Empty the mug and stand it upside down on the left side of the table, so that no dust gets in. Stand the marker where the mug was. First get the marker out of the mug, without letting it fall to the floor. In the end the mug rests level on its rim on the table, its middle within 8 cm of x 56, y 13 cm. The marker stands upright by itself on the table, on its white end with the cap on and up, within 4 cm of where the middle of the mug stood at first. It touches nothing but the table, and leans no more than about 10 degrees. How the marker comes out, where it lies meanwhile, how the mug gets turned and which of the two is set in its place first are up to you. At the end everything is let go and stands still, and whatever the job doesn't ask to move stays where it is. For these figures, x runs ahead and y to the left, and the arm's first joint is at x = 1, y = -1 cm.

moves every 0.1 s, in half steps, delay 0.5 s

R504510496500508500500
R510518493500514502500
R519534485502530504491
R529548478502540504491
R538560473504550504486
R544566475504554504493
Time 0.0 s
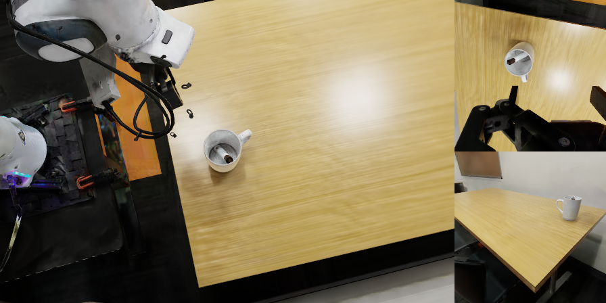C578 R471709326516598493464512592088e344632305

R549568477506556504488
R549566479506558502493
R551564479506560502488
R553562480508560501493
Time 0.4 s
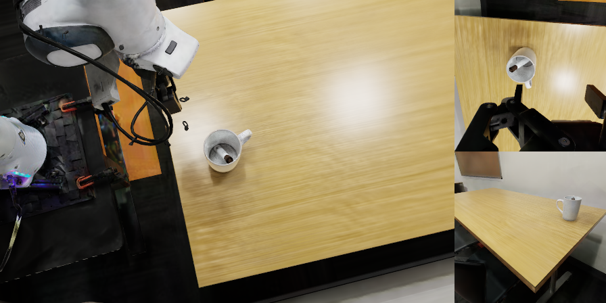C578 R472713324512599492476511596078e347632306

R555560480508560501488
R555562482508558499493
R557562480508558499488
R555562482508560499493
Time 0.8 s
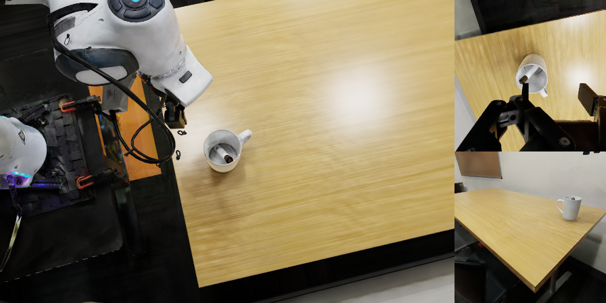C578 R476724320507599491502509600064e355630309

R555562480510560499488
R555562480510560499493
R557566478510560499489
R557566476508560497494
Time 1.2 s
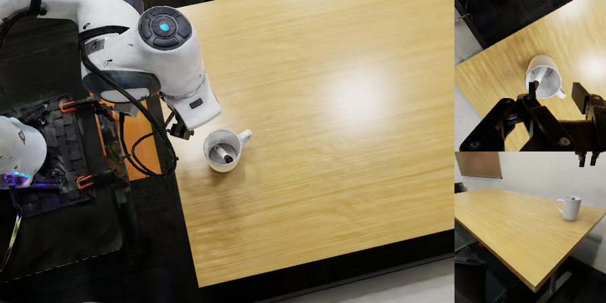C578 R481733316503600492530506595050e365630310

R547548483506544498495
R543546483504536498500
R539540487504532498500
R537538487504530498500
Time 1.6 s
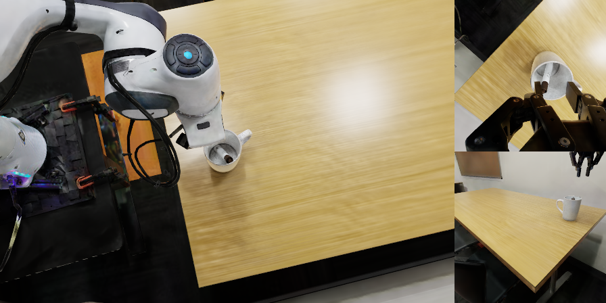C578 R485742313501600495552504585037e373630311

R535536488504528498500
R531526490504522498500
R529522490504518498500
R528518492504516496500
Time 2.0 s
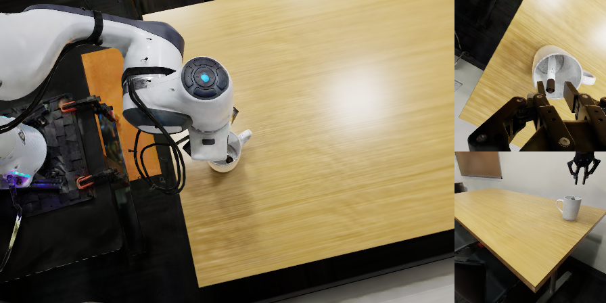C578 R490751310500600497572502570031e383632311

R528516492502516496500
R526518492502514496500
R526518492502514498500
R526518492502514498500
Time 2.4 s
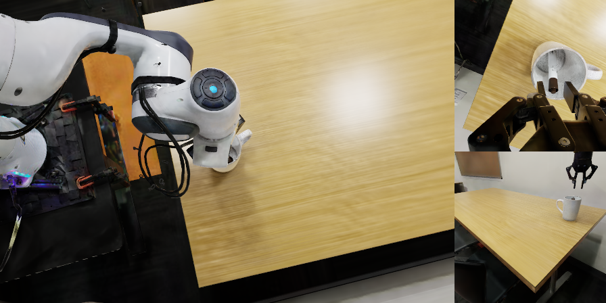C578 R492756308499600498578502562031e387633311

R524512494502512498500
R522508495502508498500
R520504497502506496500
R520500497502506496500
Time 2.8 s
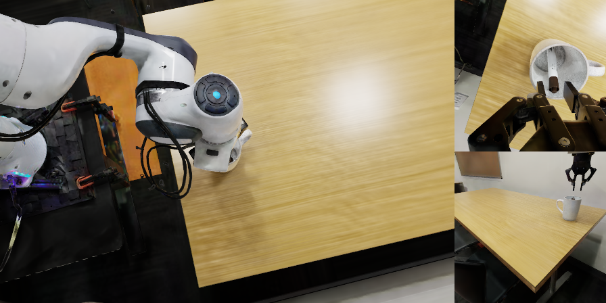C578 R493759308499600499582501558031e390634311

R518500497502506496500
R518500497502506496500
R514500497
R510502499
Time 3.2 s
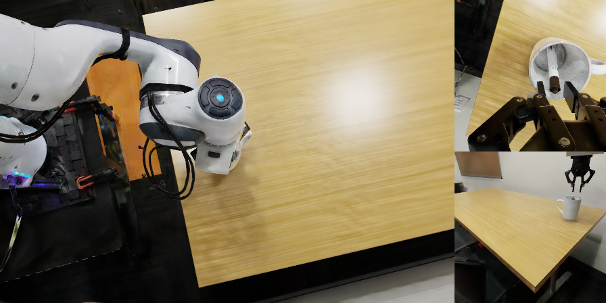C578 R494761307499600499583502555031e392635311

R506502500
hold
hold
hold
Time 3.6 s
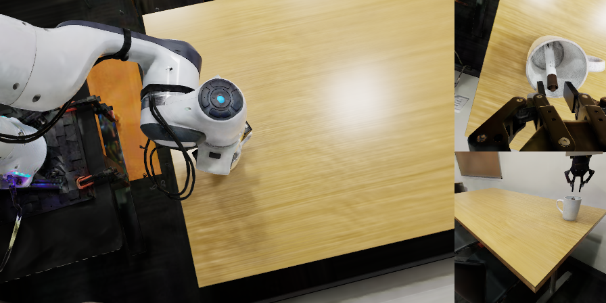C578 R495761307500600499584501554031e392635311

hold
hold
R500516506500502500500
R501534510
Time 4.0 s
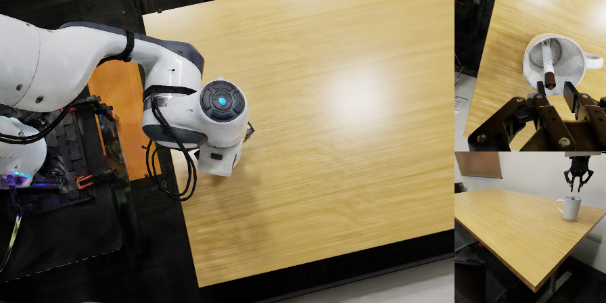C578 R496761307500600499585500553031e393635311

R501552512
R499562512500502502500
R497552512
R495546512
R497536512
R497530512
R495526510
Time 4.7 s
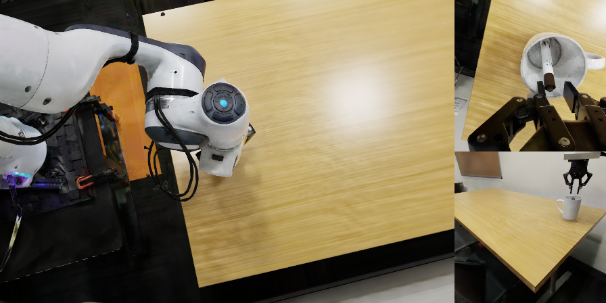C578 R497765307501600499585500552031e396636311

R495520510
R495520510
R493520511
R493520511
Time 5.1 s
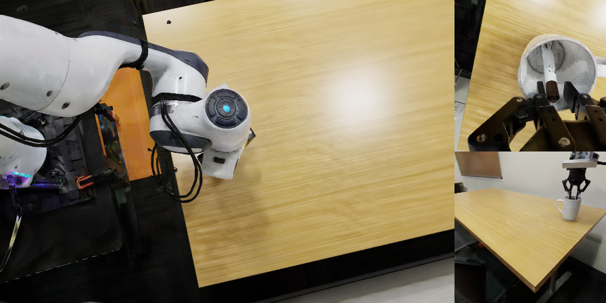C578 R497772307500600499586501551031e400638311

R493518511
R493512511
R493508511
R493504511
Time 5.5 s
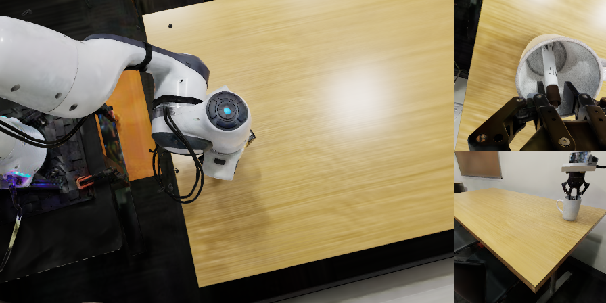C578 R498775307500600499586501551031e402640311

R493502511
R493502511
R493502511
R493502511
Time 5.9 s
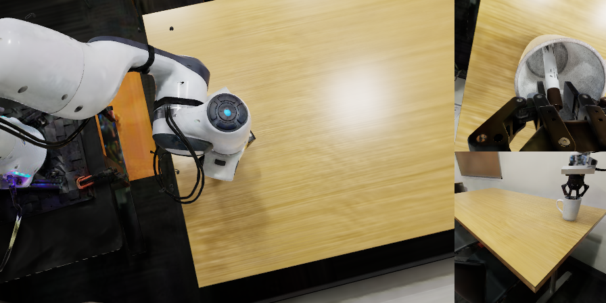C578 R498777307500600499586501551031e404640311

R493502509
R494500504
R496498502
R496496500
R498496500
R498496500
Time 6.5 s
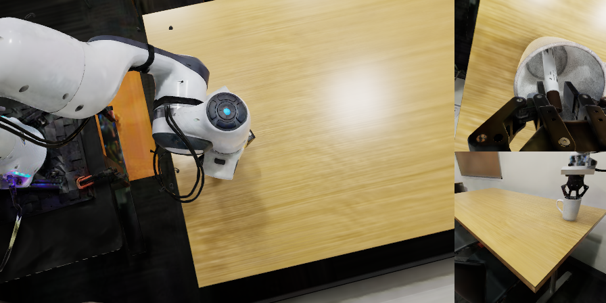C578 R497778308500600499586501552031e404640312

R498496500
R498496498
R498496498
R498496500
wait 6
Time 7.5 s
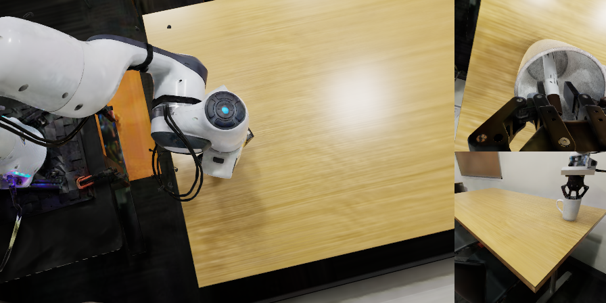C578 R497778308500600499586500552031e404640312

R500500498500500500470
R500500498500500500470
R500500498500500500473
R500498498500500500483
R500498498500500500485
R500498498500500500485
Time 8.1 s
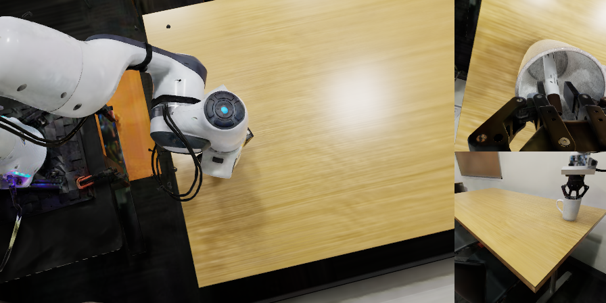C578 R497778308500600499586500552029e403640312

R500472500494500496485
R500446502489500493490
R498406504477496486490
R494376504469492482490
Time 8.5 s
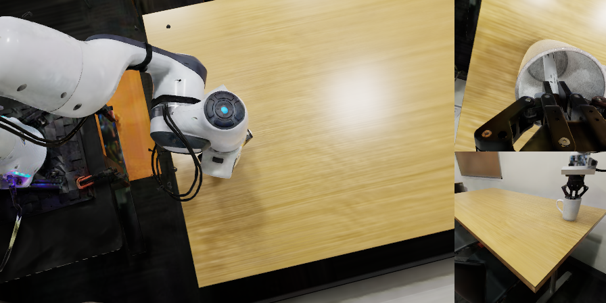C578 R497778308500600499586500552015e403640312

R488354505462490478490
R482344505460490479490
R494354498462490478490
R507370491463490480490
R539414485471488484490
